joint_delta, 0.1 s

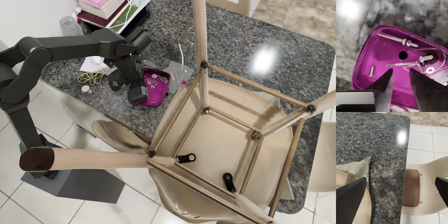R joints 1 69 74 -46 0 0, 348 -391 277, 76 2 -65, 2 -100 0, 86. L joints -21 111 81 -49 8 -145, 368 228 49, 13 -21 -97, 84 54 0, 20. Camera 21 -10 648, 43 17 -89, 36 -93 0

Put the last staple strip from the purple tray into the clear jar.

L499503495510499496501
